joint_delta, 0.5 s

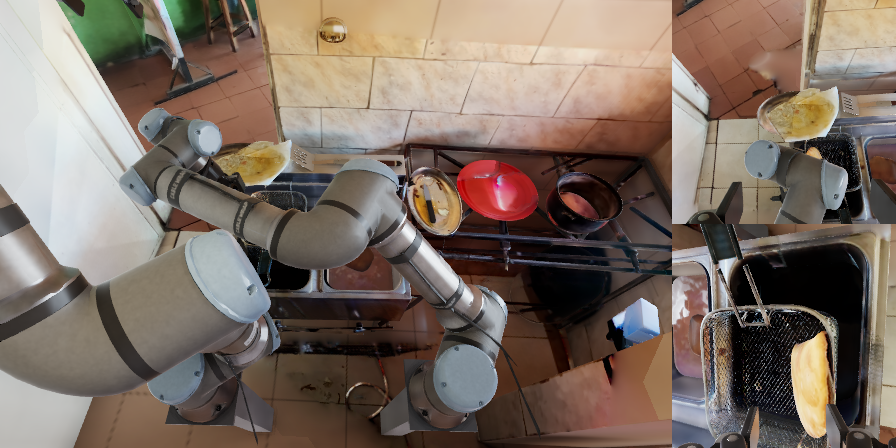R joints -26 -139 -43 -108 80 -116, 478 271 1021, 1 -38 -92, -3 92 -38, 50. L joints -56 -79 -49 -117 74 33, 413 324 1571, 48 -1 -88, -3 -100 -1, 87. Camera -145 -25 1835, 56 0 -83, 2 -100 1

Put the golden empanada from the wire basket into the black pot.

R502425583449481509499
